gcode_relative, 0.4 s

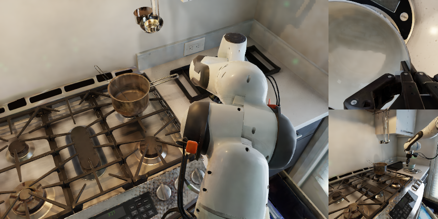R 761 -178 100, 13 -3 -99, -59 80 -10, 5. Camera -48 67 955, 67 -1 -74, -2 -100 0

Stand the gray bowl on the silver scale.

G91 G1 X1.4 Y-0.4 Z-0.6 A-0.1 B-0.1 C0.2 S3.4
